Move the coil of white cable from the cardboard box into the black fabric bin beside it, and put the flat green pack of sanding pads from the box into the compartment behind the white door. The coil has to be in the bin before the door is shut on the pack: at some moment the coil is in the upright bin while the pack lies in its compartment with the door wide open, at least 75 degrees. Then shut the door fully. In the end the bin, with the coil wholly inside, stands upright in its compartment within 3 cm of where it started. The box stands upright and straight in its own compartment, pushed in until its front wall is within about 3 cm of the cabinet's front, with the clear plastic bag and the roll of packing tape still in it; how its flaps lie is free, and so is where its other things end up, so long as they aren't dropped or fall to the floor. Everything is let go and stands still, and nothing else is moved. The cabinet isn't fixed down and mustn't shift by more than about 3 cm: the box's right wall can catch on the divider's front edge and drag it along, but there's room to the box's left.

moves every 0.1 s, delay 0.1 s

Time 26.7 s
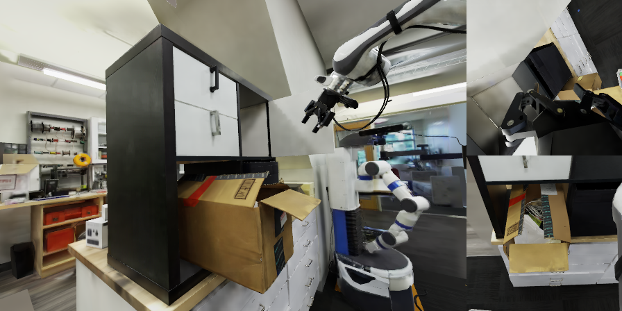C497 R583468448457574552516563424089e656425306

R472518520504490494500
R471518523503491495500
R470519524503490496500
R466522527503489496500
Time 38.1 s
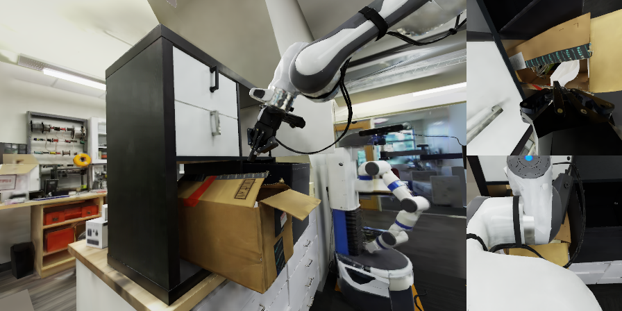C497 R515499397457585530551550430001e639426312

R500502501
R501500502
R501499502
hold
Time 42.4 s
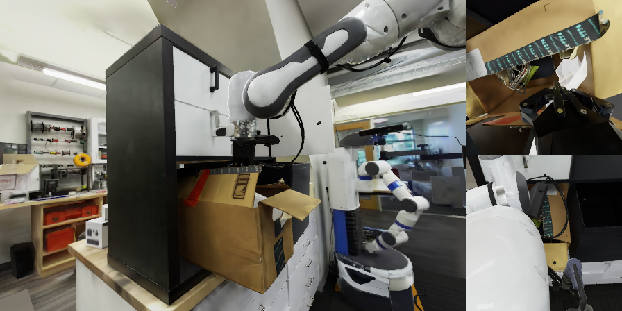C497 R508526392496598521560519422001e613436322

R518495482497496497500
R504495491499497502500
R491495501500497507500
R481496508502497511500
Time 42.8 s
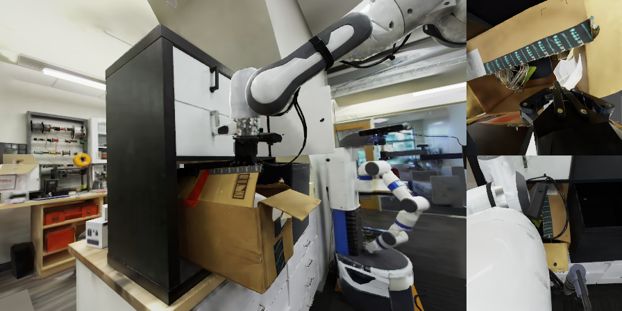C497 R509524391496598521560519423001e615435321

R478498511502497512500
R480501512501498511500
R487502508500498508500
R488504507499498507500
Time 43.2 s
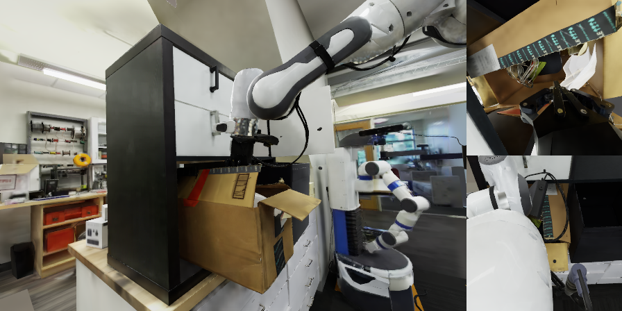C497 R503523394485595526559530425001e615435321

R488505506499498506500
R488504506499498506500
R489505505499498506500
R490504504499498506500
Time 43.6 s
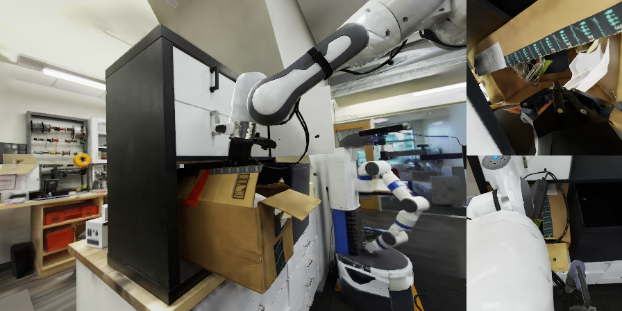C497 R499523397480594528558534426001e614436322

R492504504498498505500
R492504504498498505500
R492504504498498505500
R494504502498498504500
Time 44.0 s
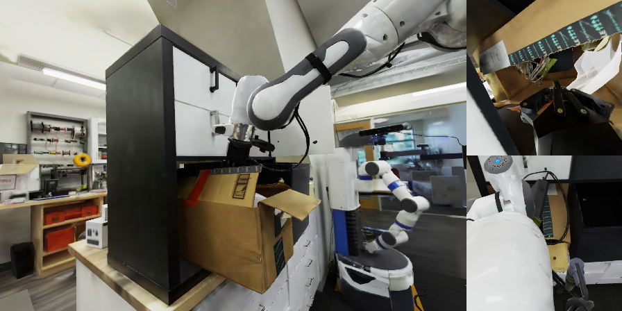C497 R496524399475592530556539427001e613437323

R497504499497498503500
R499503498497498502500
R499503497496498501500
R500502497496498501500
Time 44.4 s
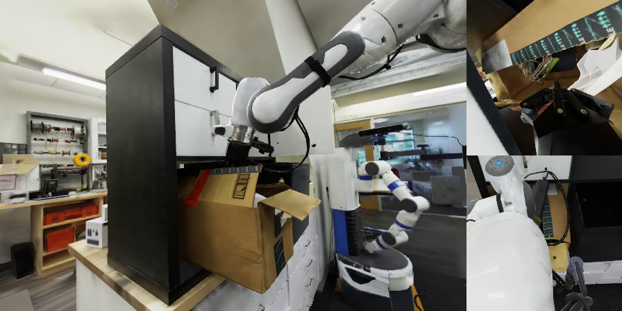C497 R495524400473591531556541428001e613437323

R500502497496498501500
R500502498497499501500
R500502499
hold
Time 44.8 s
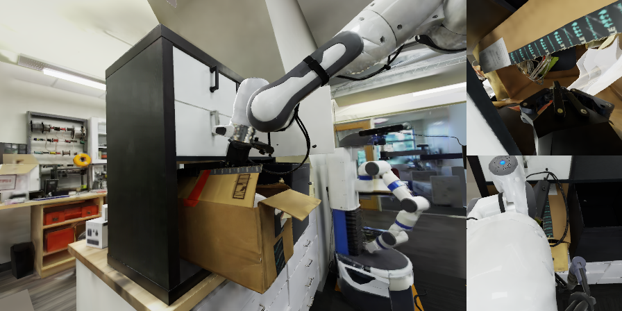C497 R495524400472592528556539427001e613437324

hold
hold
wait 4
R494505506504500504500
R488510512507500508500
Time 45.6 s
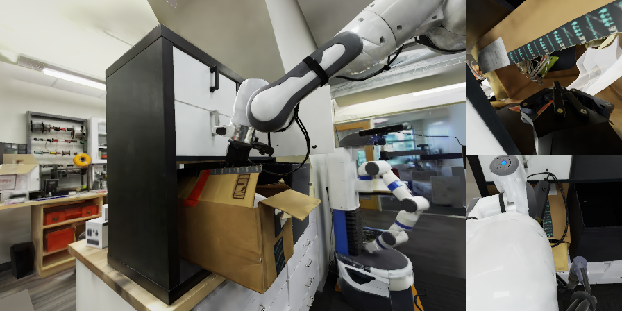C497 R495525399471592527556539427001e613437324

R487514516511501509500
R489516519513502508500
R494512517516503504500
R498508512517503501500
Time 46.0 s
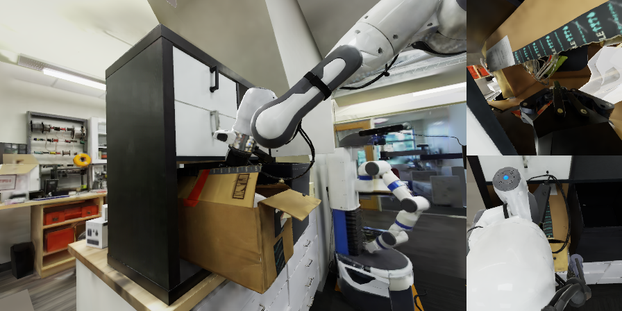C497 R491528404463586536552551431001e611438325

R501505506517502499500
R503505503517502498500
R506508504517502498500
R508511505517502497500
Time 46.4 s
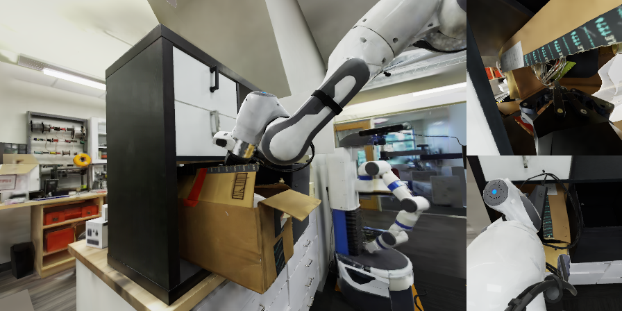C497 R491527408464578551551562440001e609439322

R510514507517501498500
R512516509517500498500
R512514511517499499500
R511509512517498500500
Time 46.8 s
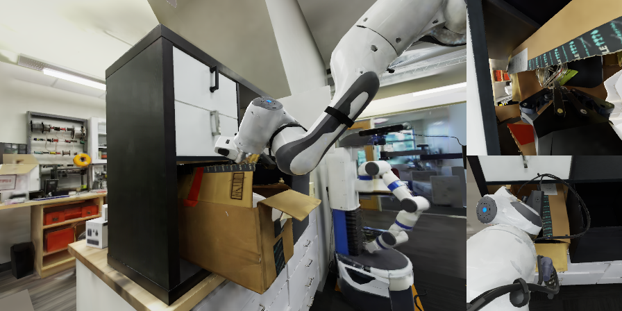C497 R493528410466570563551570450001e607439318

R508504508513499500540
R505502505508499500540
R502501503504500500540
R502501503503499500540
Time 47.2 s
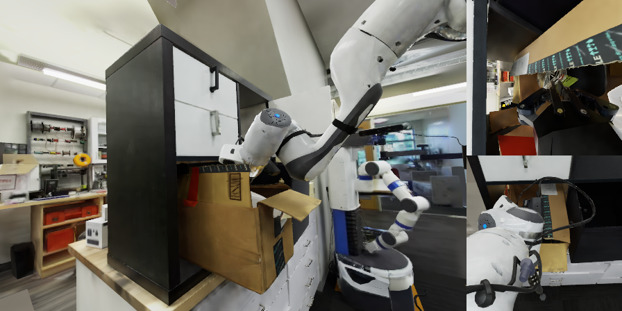C497 R496530413465561571552576460020e603441315

R503502503503499500540
R503503503503499500540
R500508507502500500534
R497512510502500500521
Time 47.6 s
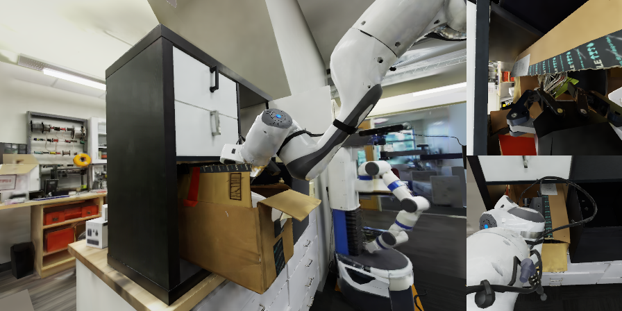C497 R497530414465561571552576461064e603441315

R494516514502500500509
R491519517
R489520521
R487520523
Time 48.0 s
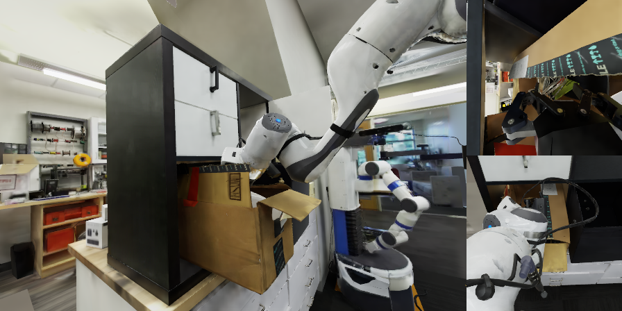C497 R497533417465561571552576461085e601443316

R484514522
R483508519
R482503516
R482500515
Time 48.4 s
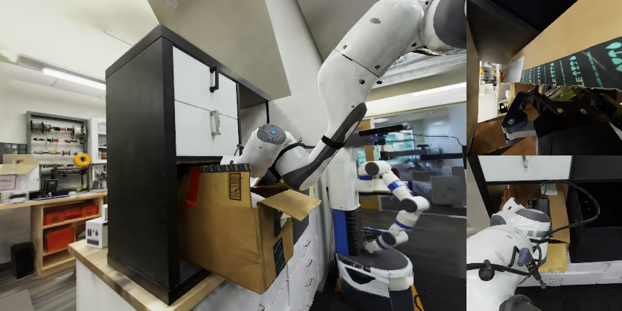C497 R495538422466561572552576461085e596448318

R485498511
R488497508
R494491499
R498486491
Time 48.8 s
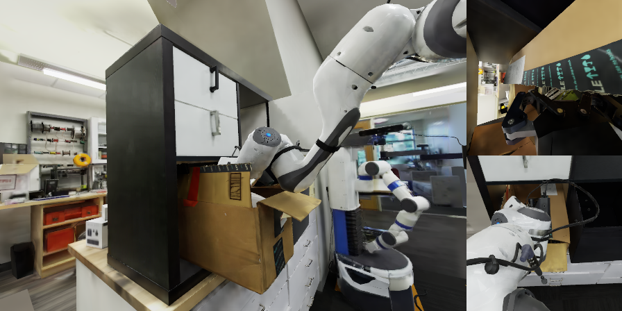C497 R493539424466561572552576461085e595449320

R502482484501499501500
R506477477500500502500
R504475473495504505500
R505477471490508508500
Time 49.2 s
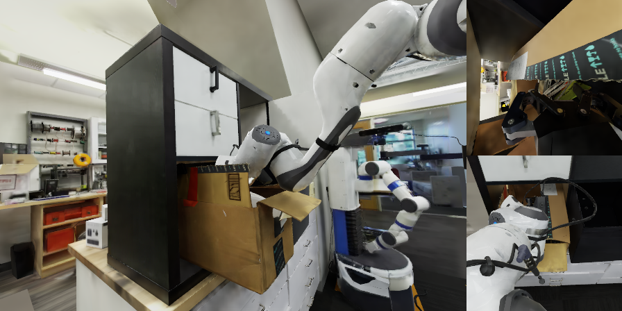C497 R491536421464560571552576461085e595449319

R507482476490508507500
R506486478489507507500
R506489482488507507500
R506491484488507507500
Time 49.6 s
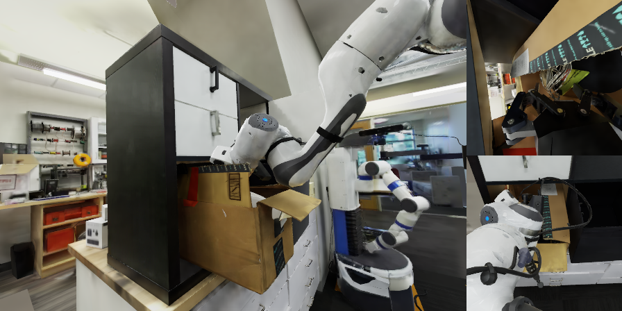C497 R489532416464563569543577453085e598446318

R506492486491505505500
R504491484492504505500
R502490481492504505500
R500489479491505506500
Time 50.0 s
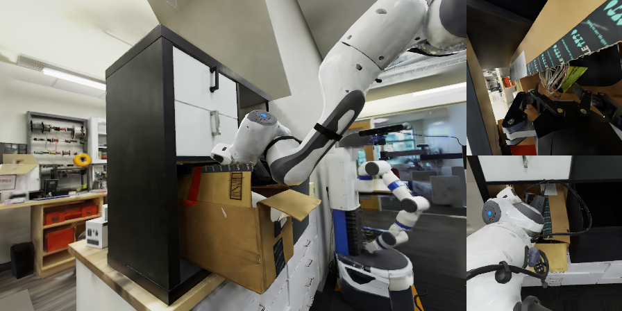C497 R489532416464566565535575444085e600445320

R499488476490505506500
R497487475491504506500
R498487476493502505500
R500488479495501503500
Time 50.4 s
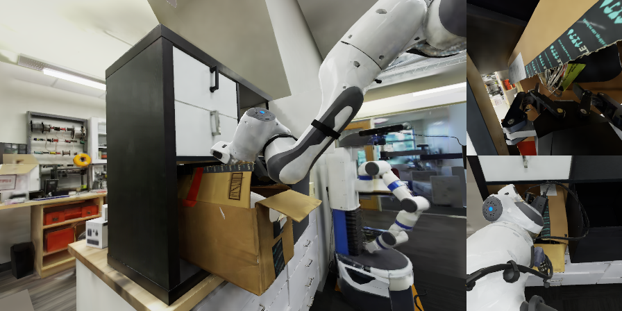C497 R488532415463569562528572436085e601444321

R501490480497501502500
R502492480497500501500
R502493480
R502493480
